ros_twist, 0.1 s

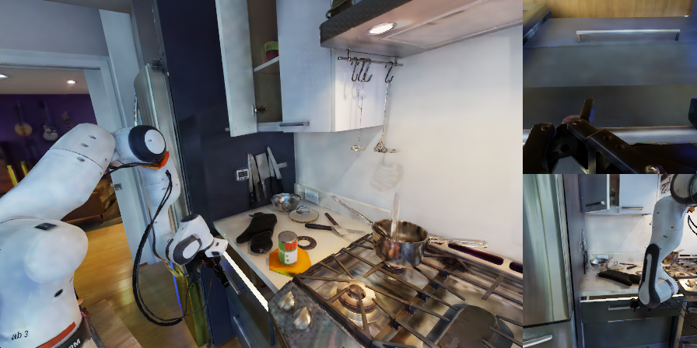R 506 87 -101, 26 -10 -96, 36 93 0, 88. Camera 20 -579 555, 75 62 -23, 62 -78 -8

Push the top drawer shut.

twist: {linear: {x: 0.087, y: -0.028, z: -0.003}, angular: {x: 0.00, y: 0.00, z: 0.00}}
gripper: {position: 0.088}
